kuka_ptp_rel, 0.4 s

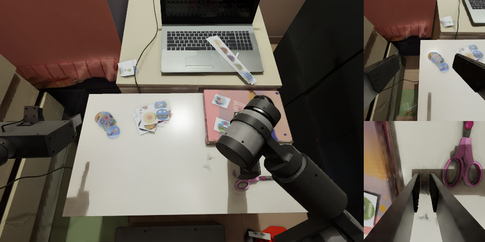R joints 157 -103 42 55 36 -117 -39, 446 -231 27, -1 -16 -99, -100 5 0, 13. L joints -126 -90 142 -119 6 115 -50, 516 263 164, 67 1 -74, 2 -100 0, 86. Camera 313 -39 599, 41 -3 -91, -2 -100 2

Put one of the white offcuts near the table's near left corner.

R: PTP_REL {A1 2.60, A2 -0.46, A3 1.22, A4 0.13, A5 1.02, A6 -2.49, A7 0.15}
R: GRIP(0.0)
